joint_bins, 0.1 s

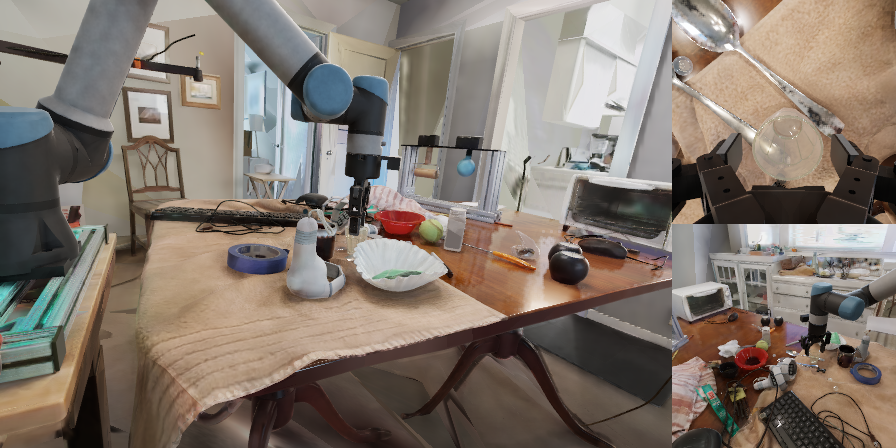R joints -200 -65 106 -131 -90 20, 584 -65 66, 0 0 -100, -64 -77 0, 66. Camera 200 -677 237, 46 86 -23, 89 -46 8

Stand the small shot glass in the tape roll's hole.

128 129 128 127 128 128 197
